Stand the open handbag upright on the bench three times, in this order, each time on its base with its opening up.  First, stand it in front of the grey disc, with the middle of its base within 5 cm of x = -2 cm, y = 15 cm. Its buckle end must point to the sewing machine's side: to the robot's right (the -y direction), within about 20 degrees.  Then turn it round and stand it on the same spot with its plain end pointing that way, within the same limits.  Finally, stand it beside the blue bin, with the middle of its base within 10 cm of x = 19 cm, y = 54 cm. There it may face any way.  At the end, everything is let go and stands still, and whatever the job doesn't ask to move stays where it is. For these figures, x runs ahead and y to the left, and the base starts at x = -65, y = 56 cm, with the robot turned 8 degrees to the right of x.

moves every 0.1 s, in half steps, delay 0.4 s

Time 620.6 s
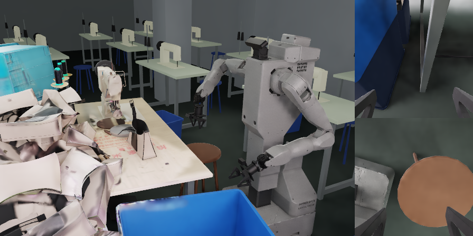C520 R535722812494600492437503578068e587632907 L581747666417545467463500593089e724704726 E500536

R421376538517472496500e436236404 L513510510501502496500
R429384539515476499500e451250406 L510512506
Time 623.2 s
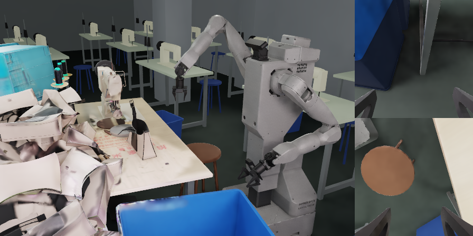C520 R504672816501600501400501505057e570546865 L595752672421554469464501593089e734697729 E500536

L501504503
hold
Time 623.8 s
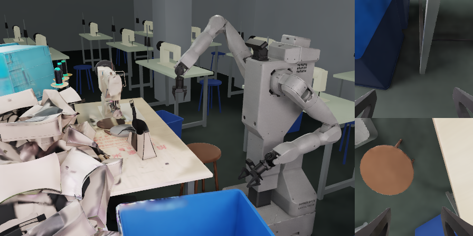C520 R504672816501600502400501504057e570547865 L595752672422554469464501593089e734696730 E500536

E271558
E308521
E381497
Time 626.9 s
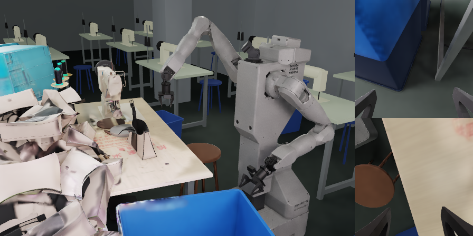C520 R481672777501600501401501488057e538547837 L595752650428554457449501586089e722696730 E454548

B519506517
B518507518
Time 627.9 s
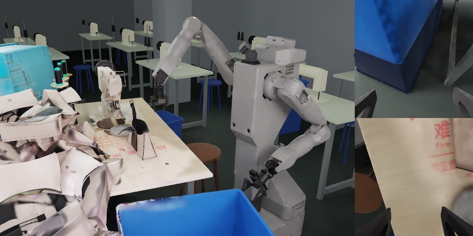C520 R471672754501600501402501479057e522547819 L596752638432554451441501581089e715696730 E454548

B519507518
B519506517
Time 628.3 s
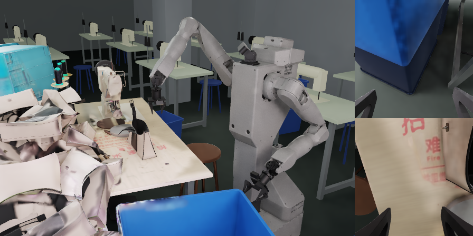C520 R467672744501600502403501475057e516547811 L596752633434554448439501579089e713696729 E454548

B518507518
B514505512
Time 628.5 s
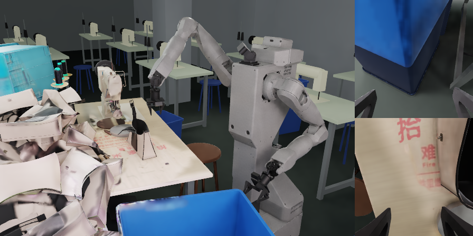C520 R466672739501600502404501473057e513547807 L597752631435554447437501578089e711696729 E454548

B510504507
B505502503
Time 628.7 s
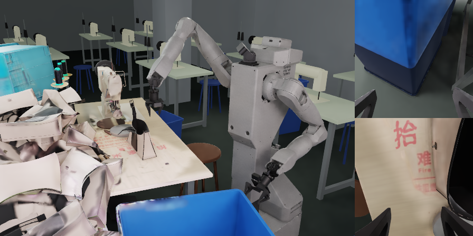C520 R464672735501600502404501471057e511547803 L597752628436554446436501577089e710696728 E454548

hold
hold
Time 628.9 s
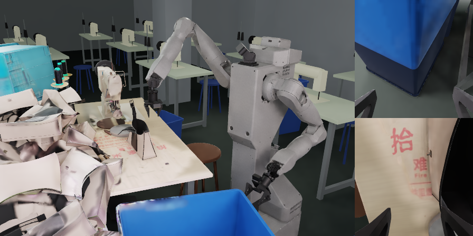C520 R463672730501600502405501470057e508547799 L598752626437554445434501575089e709696728 E454548

hold
R487520487498502500500
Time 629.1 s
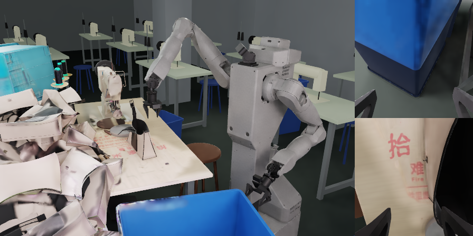C520 R462672727501600502405501469057e507547797 L598752625437554444434501575089e708696728 E454548

R472538474498504500500
R468558472500506500500
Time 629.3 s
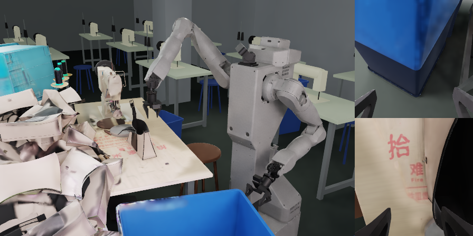C520 R462672727501600502405501469057e506547797 L598752624437554444433501575089e708696728 E454548

R475576480502508498500
R485558489502506496500
R496560496e466548496
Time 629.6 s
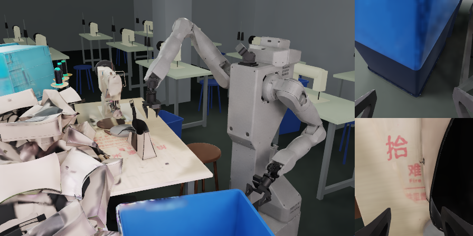C520 R460672724499600500405500468057e505548796 L598752624437554444434501575089e708696728 E454548

R498566500e466552502
R500564498
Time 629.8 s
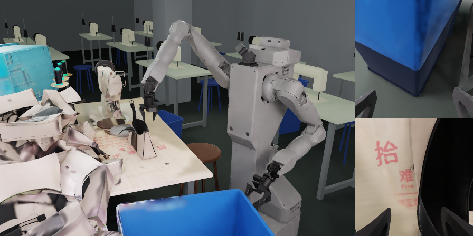C520 R456677721499600500405499470057e501552792 L598752624437554444434501575089e708696728 E454548

R505560508
R504534506502500500460
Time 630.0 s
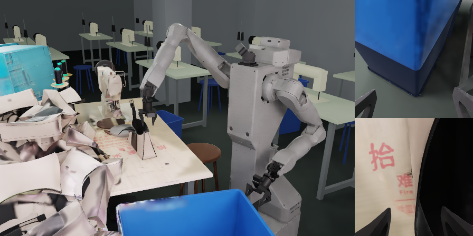C520 R455683721501600501404501472057e496556790 L598752624437554444434501575089e708696728 E454548

R500512502500500500460
R500502498500500500460
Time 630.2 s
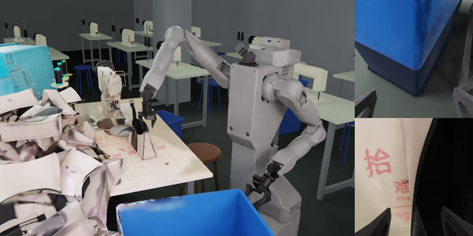C520 R455688719500600500404500472057e494560790 L598752624437554444434501575089e708696728 E454548

R498500496498500500478
R500500498498500500492
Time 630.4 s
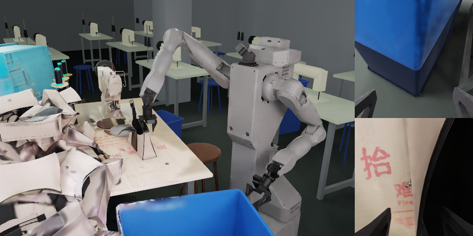C520 R456693720501600501404502473050e492563789 L598752624437554444434501575089e708696728 E454548

R500500498500500500492
R500502498500500500492
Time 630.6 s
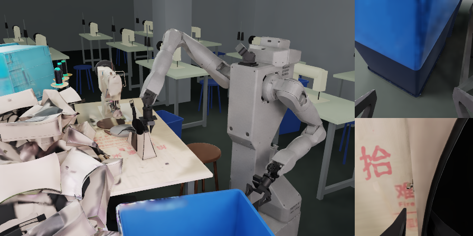C520 R456695721501600501404502473015e491563789 L598752624437554444434501575089e708696728 E454548

R500484498
R500466498
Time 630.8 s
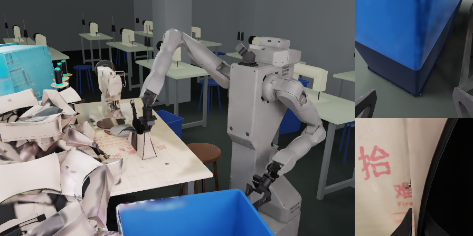C520 R455695721501600501404501473009e491563789 L598752624437554444434501575089e708696728 E454548

R498444498
R494432498
R494452498e519484519
R494480496e507498514
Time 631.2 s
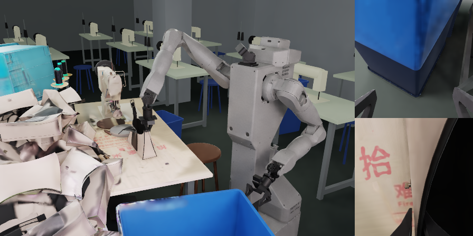C520 R456693721502600501404502473009e492563790 L598752624437554444434501575089e708696728 E454548

hold
R500506504
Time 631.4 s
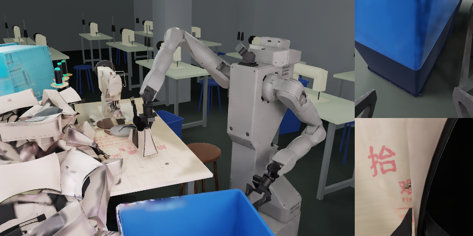C520 R457688721503600501404504473009e494560791 L598752624437554444434501575089e708696728 E454548

R500504504
R500504502
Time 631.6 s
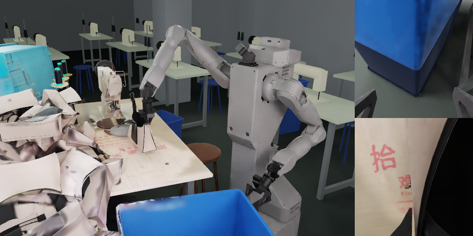C520 R455683720502600501404502472009e496558793 L598752624437554444434501575089e708696728 E454548

hold
hold
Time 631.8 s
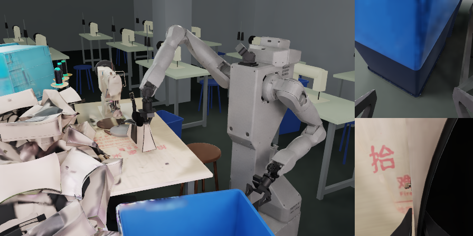C520 R455683720501600501404502472009e496558793 L598752624437554444434501575089e708696728 E454548

R506502530
R516502557
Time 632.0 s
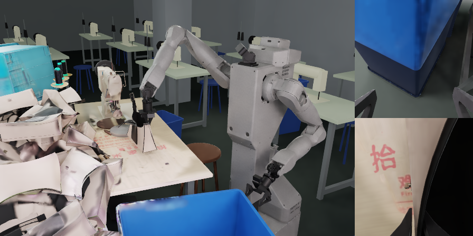C520 R456683720502600501404502472009e496558793 L598752624437554444434501575089e708696728 E454548

R521498571
R522496563
R520494559496496502492e534500564
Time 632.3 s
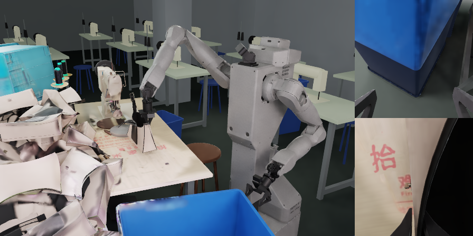C520 R456683721502600501404502472009e496558794 L598752624437554444434501575089e708696728 E454548

R510494529496496502492e523504545
R510494531
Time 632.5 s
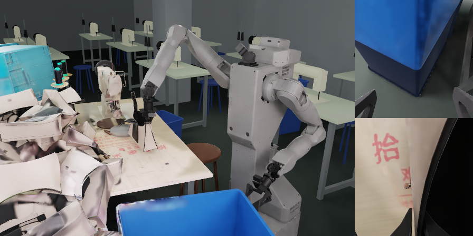C520 R457684728502600503404502473009e498557798 L599752624438554444433501574089e708696728 E454548

R515498549
R523500571
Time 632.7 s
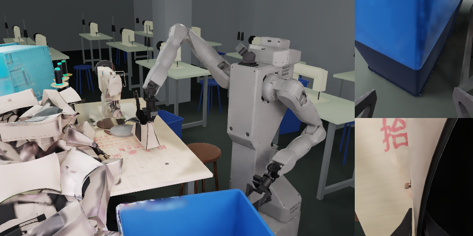C520 R460684736502600503404503473009e501557804 L599752624438554444433501574089e708696728 E454548

R510494535
R508490530496496504492
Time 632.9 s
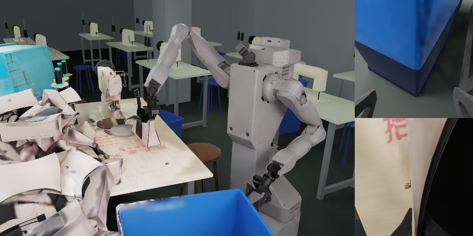C520 R461683740501600502404502472009e504557809 L598752624437554444433501575089e708696728 E454548

R511492549498496504492
R519496571
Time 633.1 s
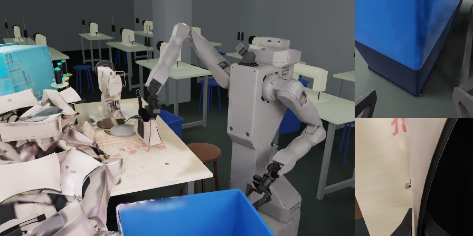C520 R463685747503600502404503473009e507556812 L599752624438554444433501575089e708696728 E454548

R513496539e530494526
R510492533e532496526
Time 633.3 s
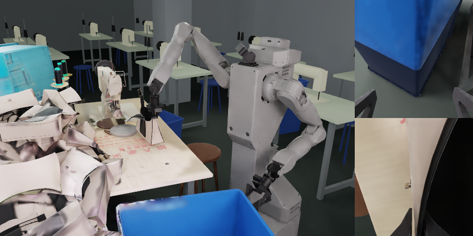C520 R465684751503600501404503473009e510555815 L598752624437554444433501575089e708696728 E454548

R513494547
R520500569498498500492
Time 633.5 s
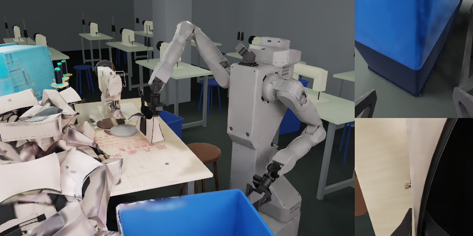C520 R466684757502600501404502472009e513553817 L599752624438554444433501575089e708696728 E454548

R511496541
R506502532
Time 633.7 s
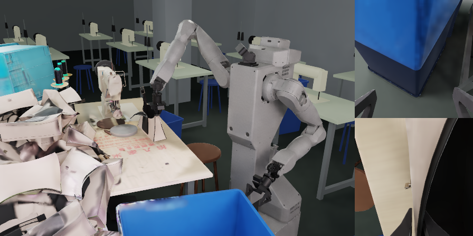C520 R468684762502600502404502472009e517552820 L598752624437554444433501575089e708696728 E454548

R508512538
R513516549
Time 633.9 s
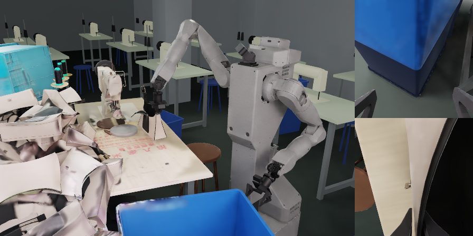C520 R470684768502600501404502472009e520551822 L599752624438554444433501575089e708696728 E454548

R510510527
R501514508
